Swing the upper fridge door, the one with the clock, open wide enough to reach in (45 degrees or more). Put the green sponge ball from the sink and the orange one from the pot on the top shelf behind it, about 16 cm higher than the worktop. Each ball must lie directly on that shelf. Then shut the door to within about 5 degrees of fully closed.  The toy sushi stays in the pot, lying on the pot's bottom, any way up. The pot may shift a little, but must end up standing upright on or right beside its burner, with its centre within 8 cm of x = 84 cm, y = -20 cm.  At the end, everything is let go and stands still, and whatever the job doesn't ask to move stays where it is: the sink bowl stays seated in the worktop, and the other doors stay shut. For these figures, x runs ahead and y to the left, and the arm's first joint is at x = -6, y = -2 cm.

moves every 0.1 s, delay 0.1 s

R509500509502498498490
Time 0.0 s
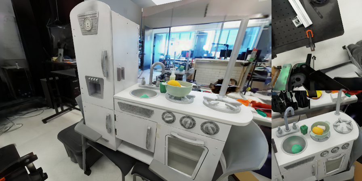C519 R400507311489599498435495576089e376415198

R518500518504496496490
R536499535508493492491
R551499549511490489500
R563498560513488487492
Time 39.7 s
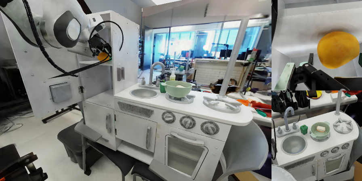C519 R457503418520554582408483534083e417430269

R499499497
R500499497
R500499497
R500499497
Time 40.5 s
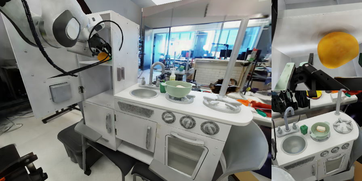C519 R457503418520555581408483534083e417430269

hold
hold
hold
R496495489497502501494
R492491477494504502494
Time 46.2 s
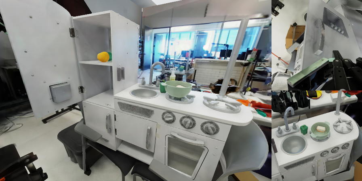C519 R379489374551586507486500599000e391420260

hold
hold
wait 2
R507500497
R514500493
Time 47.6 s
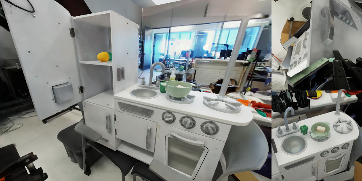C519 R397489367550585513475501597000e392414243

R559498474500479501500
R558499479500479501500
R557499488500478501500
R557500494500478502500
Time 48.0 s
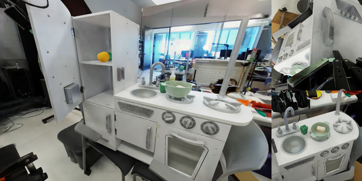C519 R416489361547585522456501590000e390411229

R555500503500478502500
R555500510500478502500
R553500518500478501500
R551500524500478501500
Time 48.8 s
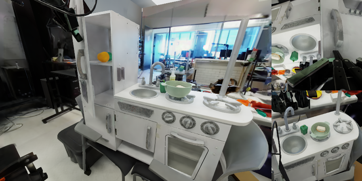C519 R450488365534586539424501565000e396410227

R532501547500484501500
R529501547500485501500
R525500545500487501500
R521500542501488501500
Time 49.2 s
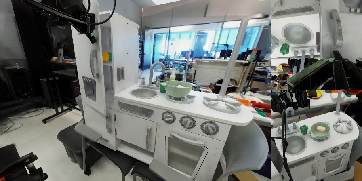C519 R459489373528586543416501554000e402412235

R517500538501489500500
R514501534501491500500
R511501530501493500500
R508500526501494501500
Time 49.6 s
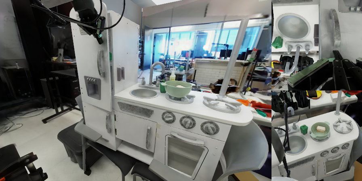C519 R464489380524586545411501546000e405413242

R506500522501496501500
R504500518501497501500
R497499504
R490498492500499501500
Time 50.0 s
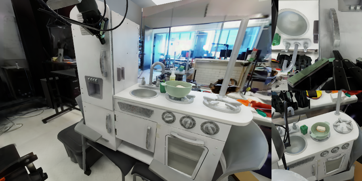C519 R465489382523586546410501544000e407414243

R485497483500499501517
R482496475500499501517
R479494470501499501540
R477493467501499501533
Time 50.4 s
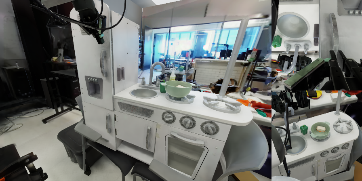C519 R463488378523586545410501544016e405413240

R477493467501499501540
R477494467501499501540
R480495474501499501540
R483497480501499501535
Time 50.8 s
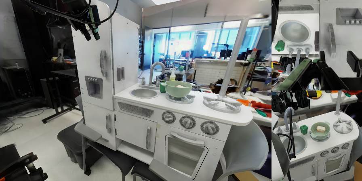C519 R459486368523586545411501545050e400411231

R487498489501498501526
R491499496501498501517
R493500501501498501508
R494500504
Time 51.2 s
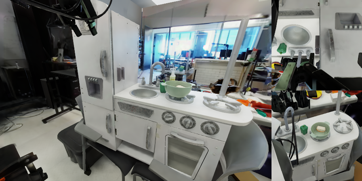C519 R456486363524586545411501545081e397410226

R495500505
R495499505
R496499505
R497499504
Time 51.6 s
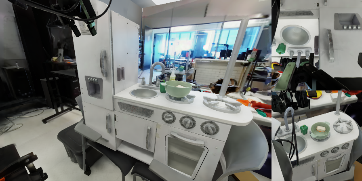C519 R456486364523586545410500544080e397410226

R498500503
R499500502
hold
hold
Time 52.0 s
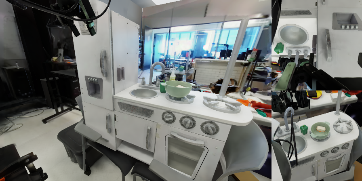C519 R455486364522586546410500543080e397410226

hold
hold
hold
hold
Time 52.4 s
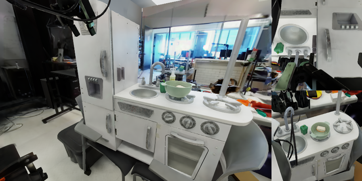C519 R455486364522586546410500543080e397410226

hold
hold
hold
hold
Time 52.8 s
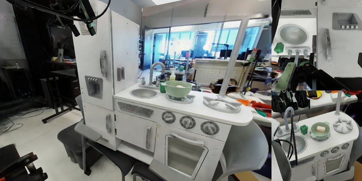C519 R455486364522586546410500543080e397410226

hold
hold
hold
hold
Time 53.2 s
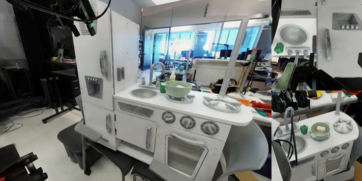C519 R455486364522586546410500543080e397410226

hold
hold
hold
hold
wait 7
done
